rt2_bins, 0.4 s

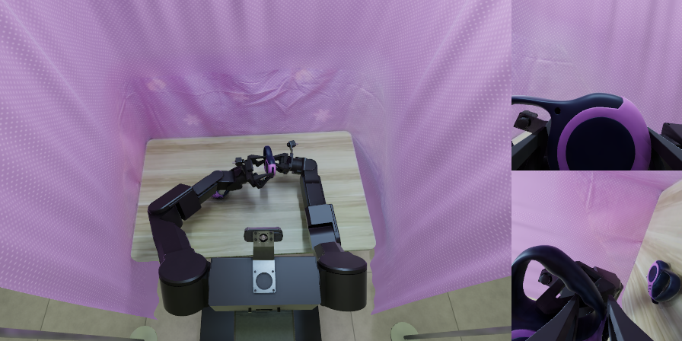R 532 -35 171, 11 98 16, 24 14 -96, 24. L 481 -34 213, 18 -91 38, -98 -13 15, 82. Camera -146 16 1289, 49 0 -87, -1 -100 -1

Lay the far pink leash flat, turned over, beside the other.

0 128 119 126 128 129 127 148 127 128 128 127 128 127 156
